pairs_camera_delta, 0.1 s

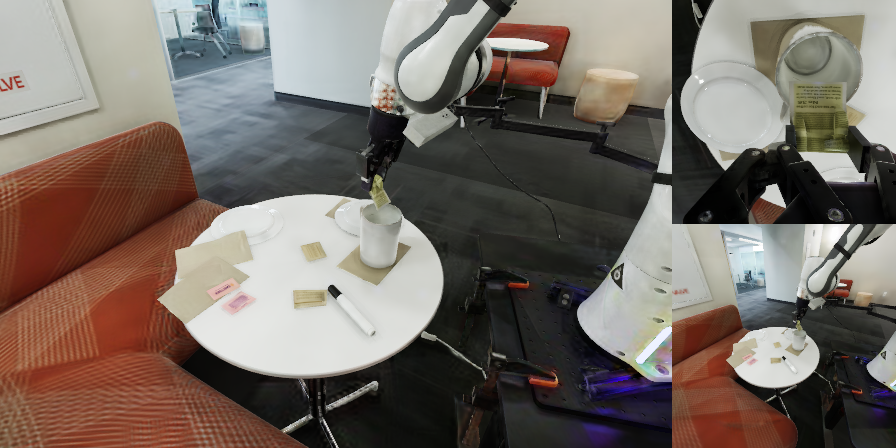R 80 -91 794, -14 75 65, -64 44 -64, 43. Camera 566, 1 -82 -57

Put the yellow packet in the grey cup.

position x=+11 y=+3 z=-9 rotation rx=+0.0 ry=-1.6 rz=-1.0 grip=-40
